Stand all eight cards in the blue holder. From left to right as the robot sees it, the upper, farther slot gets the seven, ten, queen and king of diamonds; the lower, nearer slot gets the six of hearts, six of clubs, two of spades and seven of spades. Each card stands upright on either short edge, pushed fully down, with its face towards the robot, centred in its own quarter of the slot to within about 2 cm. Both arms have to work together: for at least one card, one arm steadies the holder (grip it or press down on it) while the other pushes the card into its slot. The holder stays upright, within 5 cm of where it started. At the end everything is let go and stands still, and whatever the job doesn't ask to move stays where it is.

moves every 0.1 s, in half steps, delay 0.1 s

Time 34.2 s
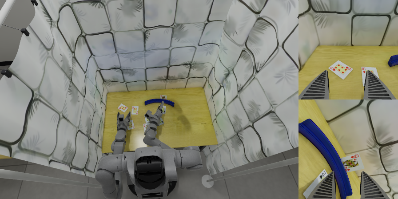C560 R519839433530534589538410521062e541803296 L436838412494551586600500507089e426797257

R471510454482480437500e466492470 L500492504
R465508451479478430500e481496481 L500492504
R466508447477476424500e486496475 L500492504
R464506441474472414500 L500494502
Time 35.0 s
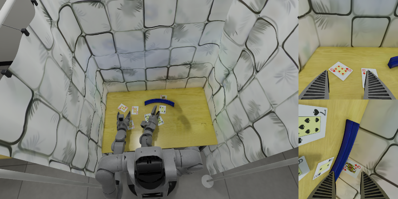C560 R509839420528530591457419540062e537801283 L436837413494550587600500507089e426797257

R475524424462460417505e547492431
R471522432465458433500
R466516439468456446500
R458512439471452456500e545490461
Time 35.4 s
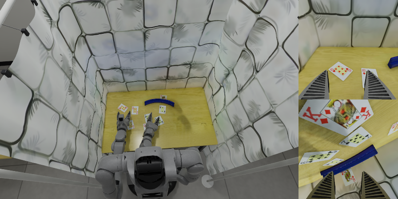C560 R503843407521540589413466536066e546800272 L436837413494550587600500507089e426797257

R454516439468452464500e529488462
R455526433464452471500
R451526434464452477500
R456522449467458484500e482500499
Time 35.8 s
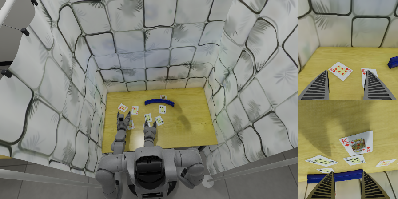C560 R493847394502559581400494507066e552799268 L436837413494550587600500507089e426797257

R463520461471464490500e456500503
R466520470476474496500
R479514484484484497500
R488504499494492500500
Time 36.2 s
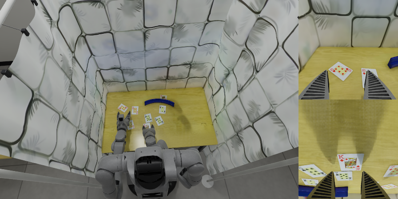C560 R487852386490573567401501485066e548800269 L436837413494550587600500507089e426797257

R494496504
R496496504e488498495
R498498504e488498495
hold
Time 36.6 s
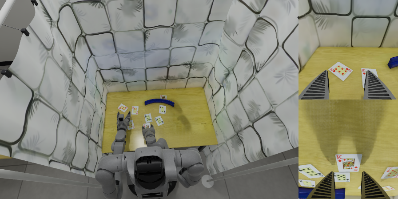C560 R486853386488574566402500482066e546800270 L436837413494550587600500507089e426797257

hold
hold
hold
hold
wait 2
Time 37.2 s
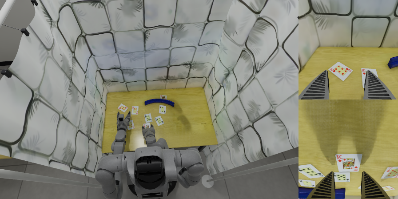C560 R486853386488574566402500482066e546800270 L436837413494550587600500507089e426797257

hold
R498510506
R493520514
R495520512
R498516506
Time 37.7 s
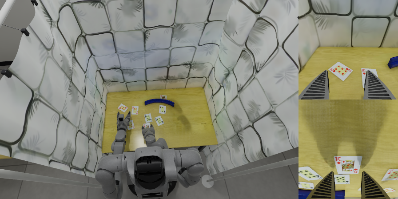C560 R486855388488575566402500482066e546800270 L436837413494550587600500507089e426797257

R500514496
R499512490
R499510486500498500495e497494482
R499510486500498500495e495494482
